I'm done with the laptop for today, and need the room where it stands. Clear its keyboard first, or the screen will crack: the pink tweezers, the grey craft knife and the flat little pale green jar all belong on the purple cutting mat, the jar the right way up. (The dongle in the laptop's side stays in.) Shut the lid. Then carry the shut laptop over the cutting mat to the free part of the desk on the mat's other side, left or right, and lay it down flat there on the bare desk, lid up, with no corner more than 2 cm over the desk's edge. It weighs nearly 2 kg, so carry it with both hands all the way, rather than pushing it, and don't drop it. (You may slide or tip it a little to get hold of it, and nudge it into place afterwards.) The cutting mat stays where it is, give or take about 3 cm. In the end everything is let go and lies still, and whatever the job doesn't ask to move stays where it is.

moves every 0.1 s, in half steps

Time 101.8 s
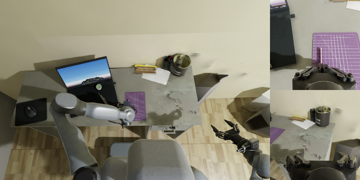C566 R620753313471560575594502535090e609717170 L486808357498585552600500503004e411694317

L502504500
L502500502
hold
hold
L502500502500500500540
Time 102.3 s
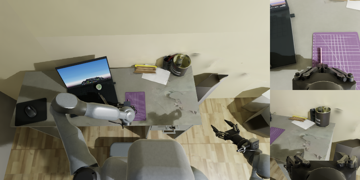C566 R620753313471560575594502535090e609717170 L486808358498585552600500503007e411694317

L500500502500500500540
L500472494500500500536
L501444486500500500517
L485418485500492500506
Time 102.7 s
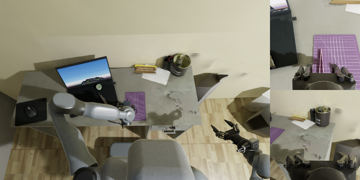C566 R620753313471560575594502535090e609717170 L485801356497585552600501504047e409690315

L465412484500486500500
L446444496502478498500
L434480503502472498500e456506473
L442500502500476500500e467514480
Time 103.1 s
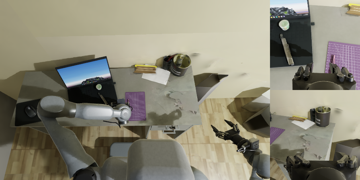C566 R620753313471560575594502535090e609717170 L474792356489585552598500520047e402686310

L446500506498476500500
L434500509500472500500
L441500510500476500500
L440502508500476500500
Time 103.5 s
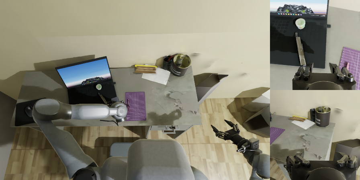C566 R620753313471560575594502535090e609717170 L463792357481585549593500536047e397687306

L438500508500474500500
L440502508500476502500
L466500504500486500500
L470502502498490500500
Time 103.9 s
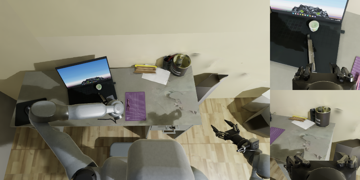C566 R620753313471560575594502535090e609717170 L454792358475585546588500548047e394688304

L468500504498488500500
L468500504500488500500
L474500504500490500500
L478500502500492502500
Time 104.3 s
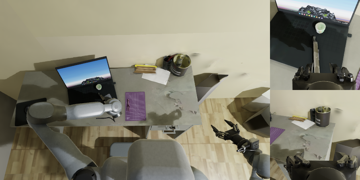C566 R620753313471560575594502535090e609717170 L449792359472585544584500554047e392688302

L480500501500492502500
L482500501500492500500
L482500501500494500500
L482500501500494500500
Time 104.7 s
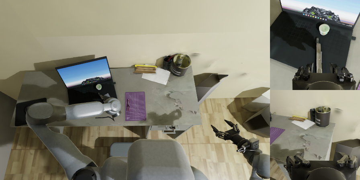C566 R620753313471560575594502535090e609717170 L447792359470585543582500557047e391688302

L484500501500494500500
L488500501
L494502498
L496502498
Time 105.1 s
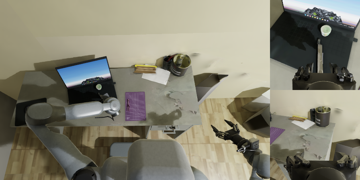C566 R620753313471560575594502535090e609717170 L445792360469585543581500559047e390689301

L496500498
L496500498
L496502496
L496500498
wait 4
L493512511
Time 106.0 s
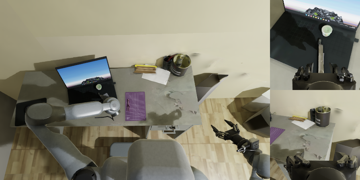C566 R620753313471560575594502535090e609717170 L444793360469585542581500559047e390689301

L483526521
L478536528
L480534526
L485528521
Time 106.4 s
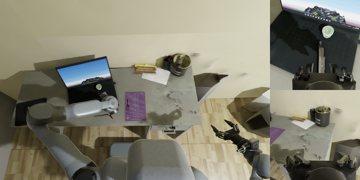C566 R620753313471560575594502535090e609717170 L441799364469585542580500560047e390692301

L491518513
L495516510e498522500
L497516510e498524500
L497516508
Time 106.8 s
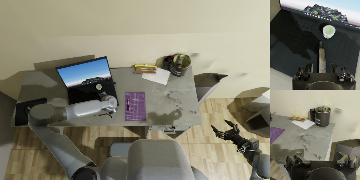C566 R620753313471560575594502535090e609717170 L439802366469585542580500560047e390695301

L499512508
L499510510
L501510510
L501510508
